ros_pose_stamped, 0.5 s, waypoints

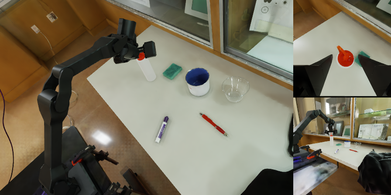R 566 211 172, 46 43 -78, 68 -73 0, 68. Camera 310 -403 704, 17 60 -78, 70 -63 -34
pose: {position: {x: 0.5660, y: 0.2114, z: 0.1715}, orientation: {x: -0.878, y: -0.346, z: -0.309, w: 0.121}}
gripper: {position: 0.0680}

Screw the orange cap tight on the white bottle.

pose: {position: {x: 0.5655, y: 0.2130, z: 0.1720}, orientation: {x: -0.844, y: -0.422, z: -0.297, w: 0.147}}
gripper: {position: 0.0682}
